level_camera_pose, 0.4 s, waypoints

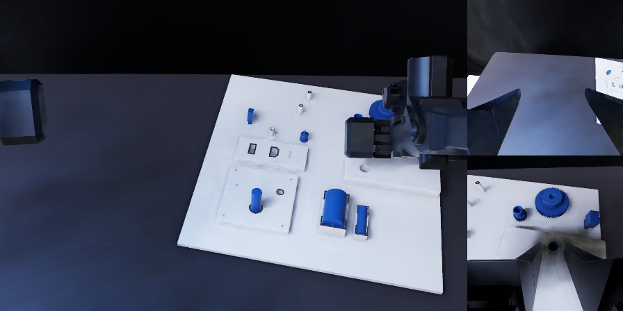R 265 687 610, 3 78 63, 100 -1 -4, 27. L -285 433 432, -8 63 77, 100 1 9, 86. Camera 723, 0 76 65, 100 0 0
R566672402503578563600499496027 L429608358492563577600501509086

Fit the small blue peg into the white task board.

R566672402503578563600500496002
